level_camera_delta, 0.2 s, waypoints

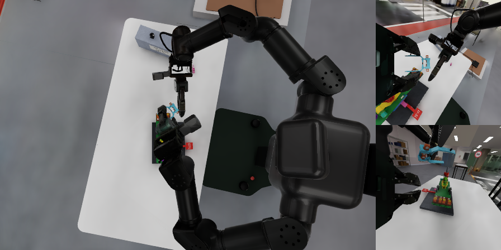R -23 1052 165, 1 48 -88, -18 86 47, 15. L -76 944 154, -6 79 61, 54 54 -65, 57. Camera 1193, 1 99 11, 100 -1 0

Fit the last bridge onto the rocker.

R500500500500500500499 L490509501498485488459
